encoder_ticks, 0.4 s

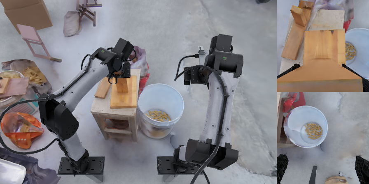R joints -15 76 99 -84 -5 -13, 272 -282 756, 49 -3 -87, -1 -100 2, 94. L joints -33 98 100 -64 -17 -30, 374 50 678, 53 1 -85, 1 -100 0, 58. Camera -165 -41 1296, 57 0 -82, 0 -100 -1
1882,2913,3177,1094,1991,1901,94,1673,3166,3182,1324,1854,1712,58

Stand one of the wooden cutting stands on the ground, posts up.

1882,2913,3177,1094,1991,1901,94,1737,3096,3113,1341,1880,1766,17
